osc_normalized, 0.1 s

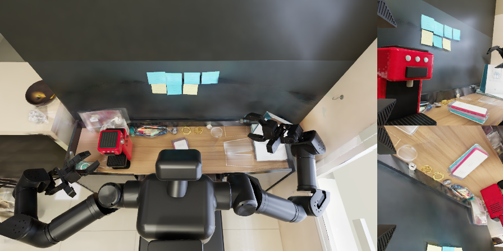R 391 -326 280, 44 72 -55, 44 36 82, 108. L 241 419 235, 67 -74 0, -6 -6 -100, 108. Camera -170 -33 1296, 48 -1 -88, 0 -100 1

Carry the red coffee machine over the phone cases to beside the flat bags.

[-0.005, 0.008, 0.001, 0.000, -0.019, 0.019, -1.00, -0.004, -0.005, -0.010, 0.012, -0.001, -0.013, -1.00]
